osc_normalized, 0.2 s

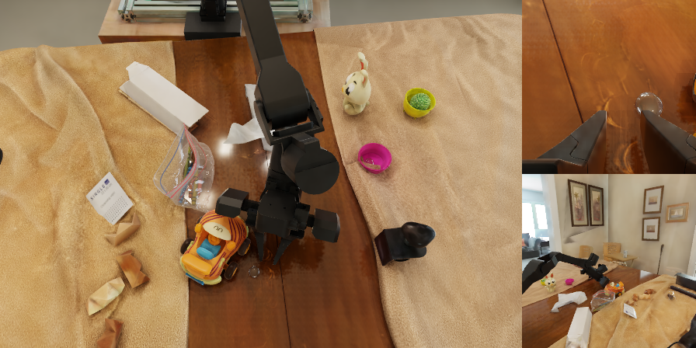R 633 138 33, 72 -18 -67, -24 -97 -1, 18. Camera 769 127 586, -45 0 -89, -1 100 0

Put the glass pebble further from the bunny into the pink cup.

[0.015, -0.019, 0.000, -0.054, 0.013, 0.033, 0.65]
